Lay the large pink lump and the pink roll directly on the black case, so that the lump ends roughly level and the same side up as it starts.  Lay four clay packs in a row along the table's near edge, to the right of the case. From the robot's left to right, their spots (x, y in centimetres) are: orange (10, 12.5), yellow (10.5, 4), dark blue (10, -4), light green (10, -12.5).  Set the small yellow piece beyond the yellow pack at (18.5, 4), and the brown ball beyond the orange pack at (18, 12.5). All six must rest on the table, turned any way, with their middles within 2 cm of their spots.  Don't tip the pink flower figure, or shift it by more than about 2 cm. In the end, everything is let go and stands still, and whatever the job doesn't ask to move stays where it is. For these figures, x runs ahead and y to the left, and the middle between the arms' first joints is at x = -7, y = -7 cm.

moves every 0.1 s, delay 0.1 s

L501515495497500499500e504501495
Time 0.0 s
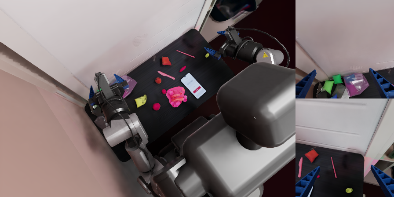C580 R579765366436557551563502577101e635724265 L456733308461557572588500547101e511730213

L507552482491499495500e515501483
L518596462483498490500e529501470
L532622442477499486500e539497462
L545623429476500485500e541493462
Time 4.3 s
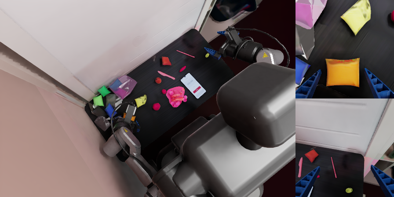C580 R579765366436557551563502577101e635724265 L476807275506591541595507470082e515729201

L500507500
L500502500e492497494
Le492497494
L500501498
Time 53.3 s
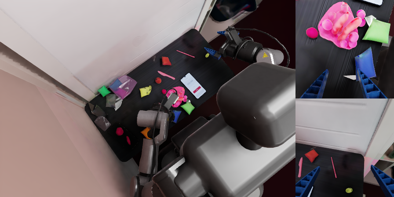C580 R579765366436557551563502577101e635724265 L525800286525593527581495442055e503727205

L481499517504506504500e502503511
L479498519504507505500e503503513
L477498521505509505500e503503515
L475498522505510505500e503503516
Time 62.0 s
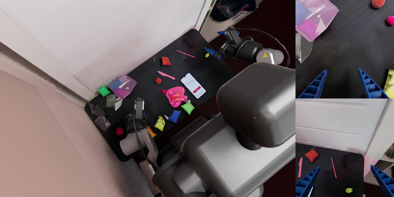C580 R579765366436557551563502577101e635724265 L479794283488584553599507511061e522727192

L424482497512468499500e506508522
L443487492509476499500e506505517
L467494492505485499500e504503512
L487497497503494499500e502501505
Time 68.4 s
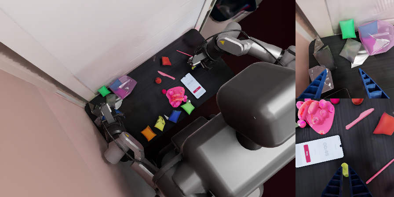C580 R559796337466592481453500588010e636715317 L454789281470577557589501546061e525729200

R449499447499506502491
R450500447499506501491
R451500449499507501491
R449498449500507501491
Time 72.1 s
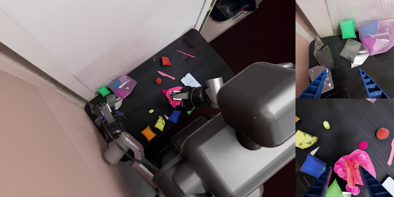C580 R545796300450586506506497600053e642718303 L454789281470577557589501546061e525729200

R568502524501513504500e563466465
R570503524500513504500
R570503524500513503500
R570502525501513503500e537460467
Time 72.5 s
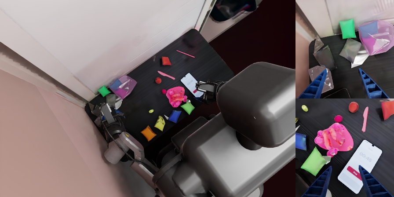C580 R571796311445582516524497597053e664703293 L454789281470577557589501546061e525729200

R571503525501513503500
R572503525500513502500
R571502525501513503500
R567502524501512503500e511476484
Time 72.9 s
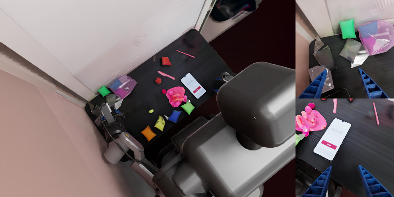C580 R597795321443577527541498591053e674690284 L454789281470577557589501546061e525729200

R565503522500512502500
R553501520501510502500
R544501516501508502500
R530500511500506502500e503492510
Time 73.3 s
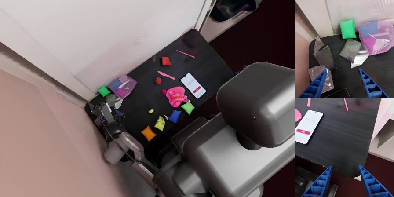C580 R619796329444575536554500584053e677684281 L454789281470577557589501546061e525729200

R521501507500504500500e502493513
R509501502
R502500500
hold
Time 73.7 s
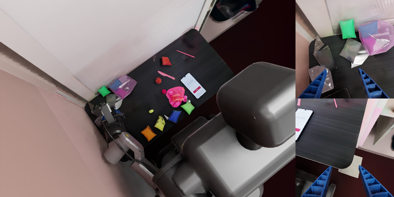C580 R624796331445575538557500582053e677682283 L454789281470577557589501546061e525729200

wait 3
L506500504500501500500
L513500508500503500500
L525500515501506500500e499497488
L533500518501508500500e497496485
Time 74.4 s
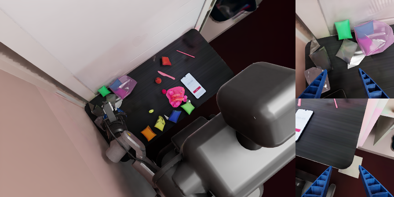C580 R624796331445575538557500582053e677682283 L459789284472576558590500543061e526729200

L545501523501511501500
L552501529503512500500
L557503535503514499500e500499498
L557505537503514500500e492500500
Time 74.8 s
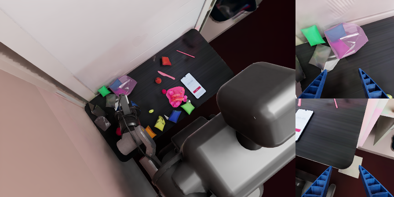C580 R624796331445575538557500582053e677682283 L479789296482574565596499528061e527729199

L557509540502515501500
L556510541502515500500
L552510542503514500500e488505520
L548512541503513500500e482505522
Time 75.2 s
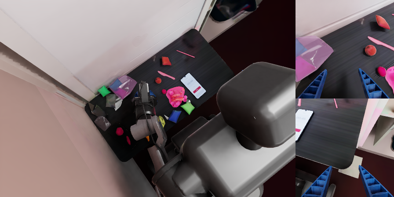C580 R624796331445575538557500582053e677682283 L502793313495571570600499508061e525730204

L539511533502512501500
L531509528502509500500
L521506519501506500500
L515503512500504500500e483500510
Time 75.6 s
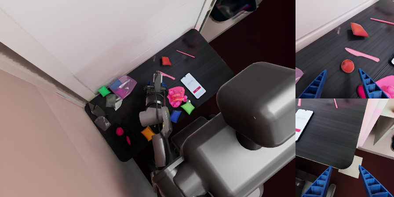C580 R624796331445575538557500582053e677682283 L515797324505570572600499494061e521731211

L507501506e483499504
L501501501
hold
hold
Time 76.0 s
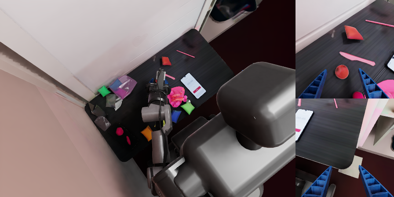C580 R624796331445575538557500582053e677682283 L517797326506570572600499493061e518731214

hold
L499510503498500500490
L499518506495500500490
L500521507495500500494
L499521507497500500500e485498518
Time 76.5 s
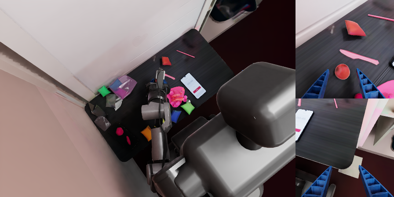C580 R624796331445575538557500582053e677682283 L517803327506573568600499493051e516731218

L499517504e483498512
L498512502
L500506501
hold
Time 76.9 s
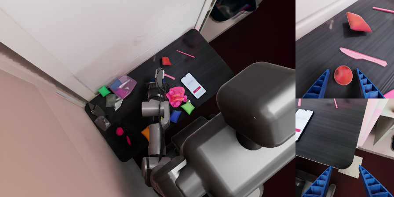C580 R624796331445575538557500582053e677682283 L516809328505574567600499493051e513731222

hold
hold
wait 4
L500500500500500500460
L500500500500500500460
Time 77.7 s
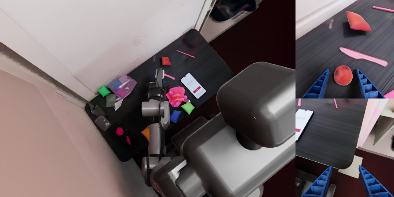C580 R624796331445575538557500582053e677682283 L516809328506574567600499493038e513731222

L500500500500500500463
L500500500500500500477
L500500500500500500478
L500500500500500500478
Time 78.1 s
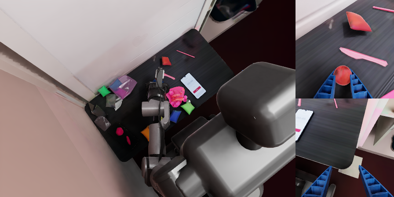C580 R624796331445575538557500582053e677682283 L516809328506574567600499493023e513731221

L500493499501500500490
L500485498502499500490
L494478489504497501490
L489475480506495500490e498498465
L481486461503491500490e503496454
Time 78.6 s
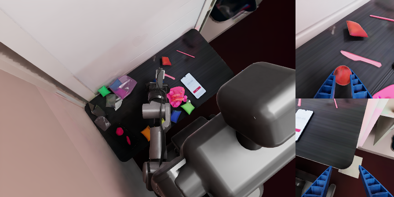C580 R624796331445575538557500582053e677682283 L514800325503570572600499497023e514730213

L477497448500490501490
L474503440499488500490
L471503438500487501490
L472504439499487501490e531484456
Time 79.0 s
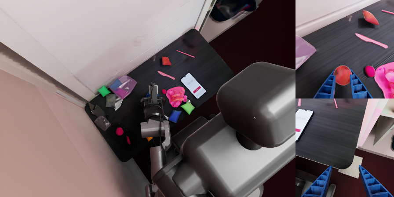C580 R624796331445575538557500582053e677682283 L504799304491569572599500513023e519727194

L474504442499487500490e533483464
L477502449500487499490
L479502453499490500490
L483506461498492500490
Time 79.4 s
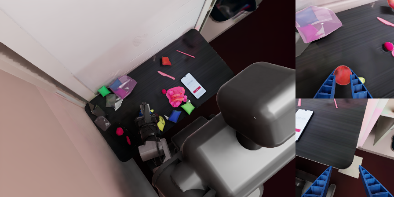C580 R624796331445575538557500582053e677682283 L495800283479569569596500529023e528721181

L485510467498492500490e517492492
L491516478497495498490e511499500
L494520486495497497490
L496515494496499498490
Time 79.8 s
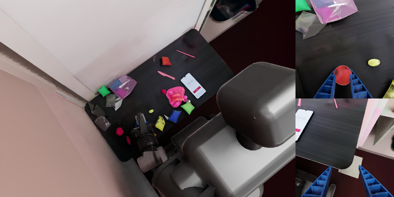C580 R624796331445575538557500582053e677682283 L491806273476573564594500535023e532719179

L498509498
L499505499
hold
hold
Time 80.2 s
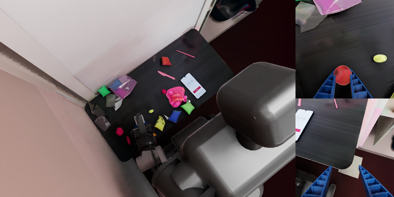C580 R624796331445575538557500582053e677682283 L490809273476574563593500535023e530720180

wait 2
L500500500500500499530
L499499500500500499530
L500491498499500500524
L501483499500500500506
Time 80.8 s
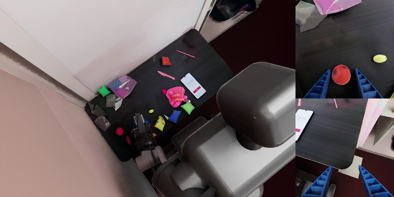C580 R624796331445575538557500582053e677682283 L490807273477574563594499535052e531719179

L501472499501500501500
L500465497
L498466499503500502500
L498470500504500503500e512490491
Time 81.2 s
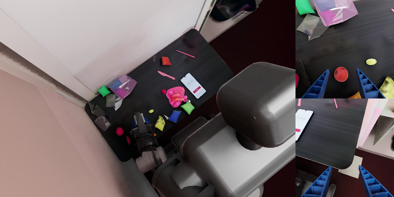C580 R624796331445575538557500582053e677682283 L491795273475572565594500535052e534716176

L499480499503500502500e512493495
L499486500
L499493499
L500497500
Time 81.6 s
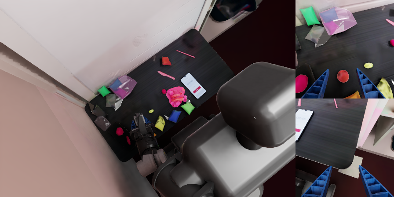C580 R624796331445575538557500582053e677682283 L490789273474570567594501535052e537714174

hold
hold
hold
hold
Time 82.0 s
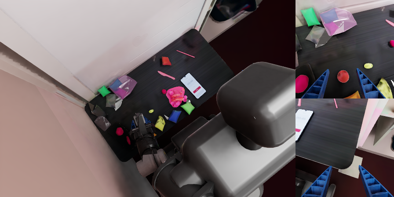C580 R624796331445575538557500582053e677682283 L490789273474570566594501535052e537714174

hold
hold
hold
hold
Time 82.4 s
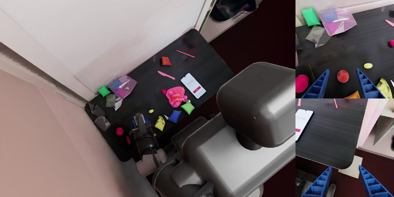C580 R624796331445575538557500582053e677682283 L490789273474570566594501535052e537714173

hold
hold
hold
hold
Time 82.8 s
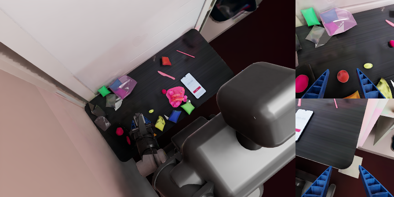C580 R624796331445575538557500582053e677682283 L490788273474570566594501535052e537714173

done
